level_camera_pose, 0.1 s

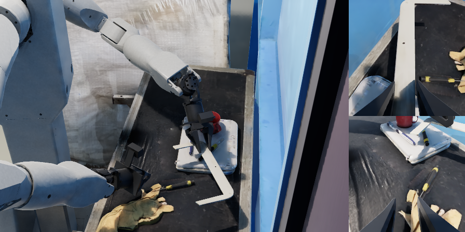R -94 1056 1059, 54 50 68, 78 1 -62, 32. L 94 1020 1140, 24 70 -68, -94 -1 -35, 32. Camera 1139, 0 62 79, 100 0 0
R476764515554550568578501438032 L524755535524570432406499465032

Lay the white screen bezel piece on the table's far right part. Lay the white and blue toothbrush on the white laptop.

L525757528522570432405499469000
